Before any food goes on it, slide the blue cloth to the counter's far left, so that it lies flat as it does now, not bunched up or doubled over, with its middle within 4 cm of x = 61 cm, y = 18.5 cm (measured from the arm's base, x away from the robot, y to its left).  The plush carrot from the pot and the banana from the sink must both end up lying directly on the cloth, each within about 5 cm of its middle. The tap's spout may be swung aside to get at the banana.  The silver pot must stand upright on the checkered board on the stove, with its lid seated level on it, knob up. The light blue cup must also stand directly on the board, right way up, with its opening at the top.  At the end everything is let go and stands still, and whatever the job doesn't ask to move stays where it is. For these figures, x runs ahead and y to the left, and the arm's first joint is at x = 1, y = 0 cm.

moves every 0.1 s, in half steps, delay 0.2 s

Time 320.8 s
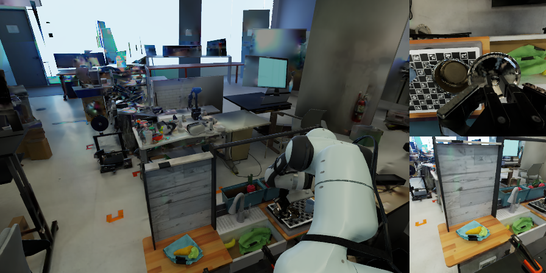C525 R604717471500600500406500465017e585579381

hold
hold
hold
hold
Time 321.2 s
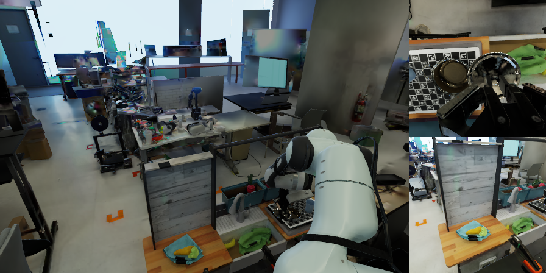C525 R603717471500600500406500466017e585579381

hold
R512500507
R525502514
R556506532
R583512550
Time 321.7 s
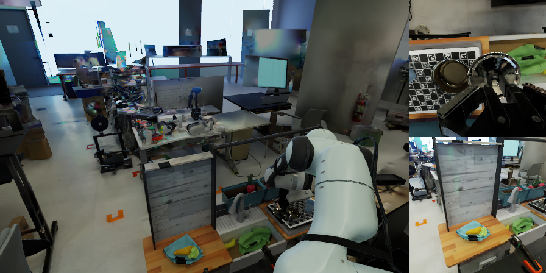C525 R604717472500600500406500467017e586581381

R602522561
R608532569
R584550557503494501490
R556564546503494501490
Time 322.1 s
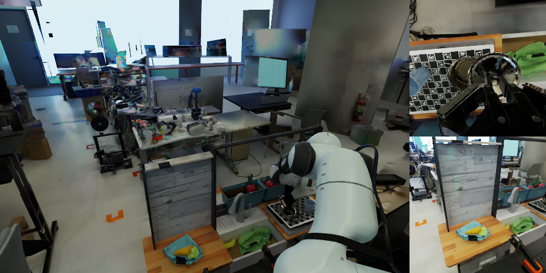C525 R616717477500600499405500469017e589588382

R527566531503492501490
R507560523503492501490
R500540518503492501490
R496520515503492501490
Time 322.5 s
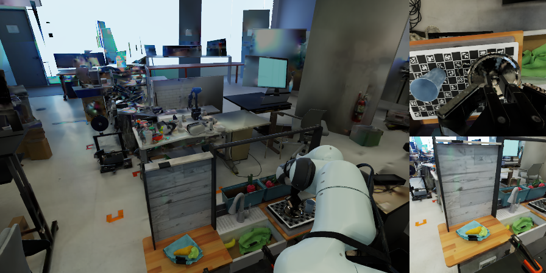C525 R623725481501600499405500470017e592601383

R495506513503492501490
R495498512503492501490
R495498509501492502490
R494500505501492502490
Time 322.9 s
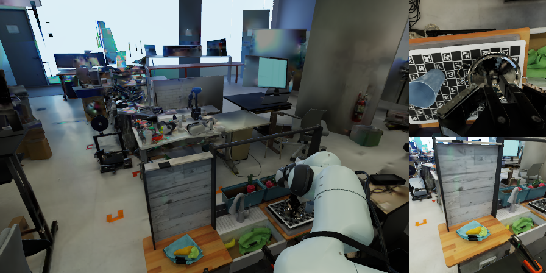C525 R624728482501600500405501469017e592605383

R493502504501494502490
R495504503
R495504503
hold
